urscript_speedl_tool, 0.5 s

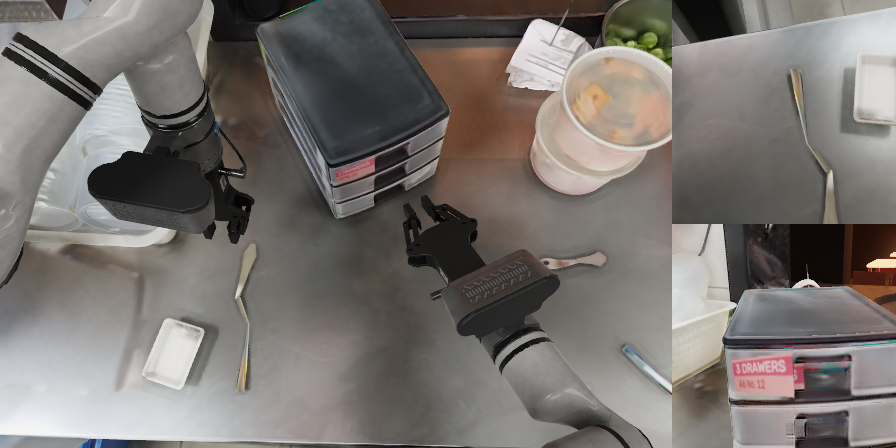R 69 622 254, -39 35 85, 91 0 42, 18. L -166 589 221, -4 98 -20, -98 0 21, 25. Camera 713, -5 93 36, 100 5 0

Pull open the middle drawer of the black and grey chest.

speedl(in_tool([0.006, -0.002, 0.109, 0.00, 0.00, 0.00]), a=5) # right
rq_move(187) # right
speedl(in_tool([-0.031, -0.011, 0.101, 0.00, 0.00, 0.00]), a=5) # left
rq_move(155) # left
